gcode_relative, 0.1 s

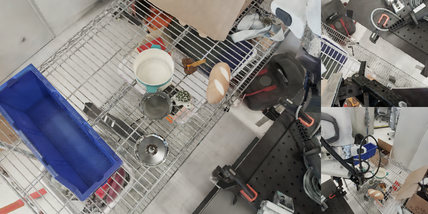R 378 -30 295, -17 -24 -96, -59 80 -10, 88. Camera 417 325 748, 25 -24 -94, -70 -71 0

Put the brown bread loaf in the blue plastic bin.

G91 G1 X18.4 Y-3.0 Z-17.6 A-2.5 B1.2 C8.4 S88.3
